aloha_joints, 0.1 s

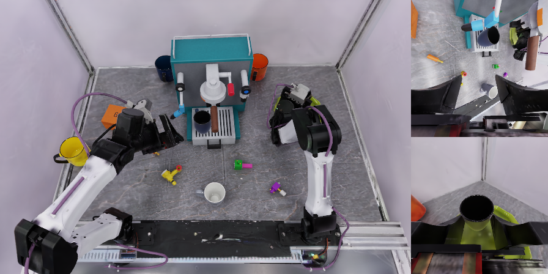R joints 9 133 58 77 49 -2, 520 -344 60, 77 -63 1, -63 -77 -1, 62. L joints -21 59 47 -29 9 -35, 259 151 180, 63 -43 -65, -3 -85 53, 84. Camera -162 11 952, 49 3 -87, 1 -100 -2
[-0.375, 1.028, 0.826, -0.509, 0.159, -0.615, 1.00, 0.165, 2.325, 1.013, 1.343, 0.858, -0.031, 0.73]

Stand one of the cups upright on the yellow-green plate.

[-0.375, 1.028, 0.826, -0.509, 0.159, -0.615, 1.00, 0.165, 2.325, 1.013, 1.343, 0.858, -0.031, 0.32]
